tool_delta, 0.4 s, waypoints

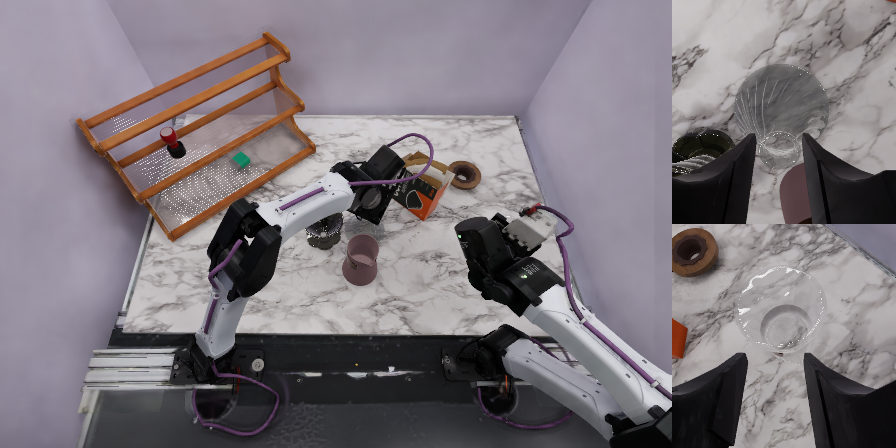R 361 694 345, 57 41 71, 75 9 -66, 49. L 85 769 463, 24 87 43, 87 1 -49, 38. Camera 852, 0 87 49, 100 0 0

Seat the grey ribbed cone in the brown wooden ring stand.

R512498480504463520499 L512500478500501500462
